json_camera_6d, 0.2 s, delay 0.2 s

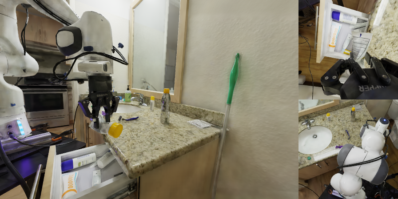R -164 84 423, -1 99 15, 64 -11 76, 35. Camera 229, 4 -99 -15
{"arm": {"position": [-0.164, 0.084, 0.423], "rotation": [-0.764, -0.108, 0.636, 0.645, -0.110, 0.756], "gripper": 0.035}}

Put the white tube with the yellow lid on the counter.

{"arm": {"position": [-0.073, 0.083, 0.476], "rotation": [-0.993, -0.054, 0.108, 0.115, -0.143, 0.983], "gripper": 0.000}}
